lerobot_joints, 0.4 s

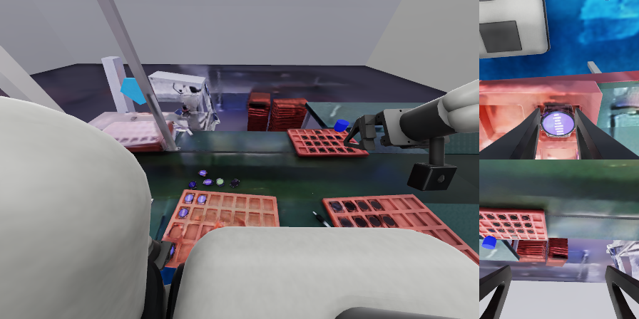R joints 59 92 127 -127 33 -67 -99, 321 -243 403, 57 0 -82, -4 100 -2, 89. L joints -64 94 -115 -120 -97 -26 -19, 143 313 45, 0 -1 -100, 9 100 -1, 33. Torso joints 618. Base. Camera 65 60 598, 70 0 -71, 0 -100 1
{"right_j1.pos": 59.4, "right_j2.pos": 92.4, "right_j3.pos": 127.0, "right_j4.pos": -126.6, "right_j5.pos": 32.6, "right_j6.pos": -67.5, "right_j7.pos": -99.3, "right_grip.pos": 99, "left_j1.pos": -63.9, "left_j2.pos": 94.0, "left_j3.pos": -115.0, "left_j4.pos": -120.4, "left_j5.pos": -97.0, "left_j6.pos": -25.6, "left_j7.pos": -18.6, "left_grip.pos": 37, "t1.pos": 618.1, "forward.pos": 0.0, "left.pos": 0.0, "turn_left.pos": 0.0}

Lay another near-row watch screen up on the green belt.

{"right_j1.pos": 59.4, "right_j2.pos": 92.4, "right_j3.pos": 127.0, "right_j4.pos": -126.6, "right_j5.pos": 32.6, "right_j6.pos": -67.5, "right_j7.pos": -99.3, "right_grip.pos": 100, "left_j1.pos": -63.2, "left_j2.pos": 92.4, "left_j3.pos": -114.1, "left_j4.pos": -119.3, "left_j5.pos": -96.1, "left_j6.pos": -25.0, "left_j7.pos": -19.0, "left_grip.pos": 36, "t1.pos": 618.1, "forward.pos": 0.0, "left.pos": 0.0, "turn_left.pos": 0.0}
